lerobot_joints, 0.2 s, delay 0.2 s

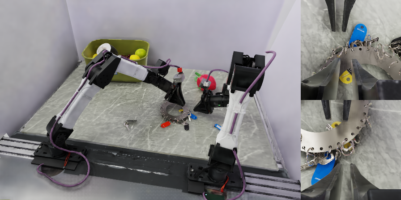R joints -11 109 53 -22 -67 -81, 346 -229 39, 25 89 -39, 97 -25 6, 10. L joints -40 140 103 -5 58 36, 353 -162 59, -24 -91 -35, -97 25 1, 15. Camera -452 -143 705, 77 14 -62, 17 -98 0
{"right_j1.pos": -11.4, "right_j2.pos": 109.1, "right_j3.pos": 53.4, "right_j4.pos": -22.1, "right_j5.pos": -67.1, "right_j6.pos": -80.5, "right_grip.pos": 12, "left_j1.pos": -39.9, "left_j2.pos": 140.2, "left_j3.pos": 103.3, "left_j4.pos": -5.0, "left_j5.pos": 57.7, "left_j6.pos": 35.9, "left_grip.pos": 18}

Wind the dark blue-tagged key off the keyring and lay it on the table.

{"right_j1.pos": -10.8, "right_j2.pos": 107.6, "right_j3.pos": 49.7, "right_j4.pos": -18.5, "right_j5.pos": -66.7, "right_j6.pos": -78.3, "right_grip.pos": 12, "left_j1.pos": -39.9, "left_j2.pos": 140.2, "left_j3.pos": 103.3, "left_j4.pos": -5.1, "left_j5.pos": 57.7, "left_j6.pos": 35.9, "left_grip.pos": 18}
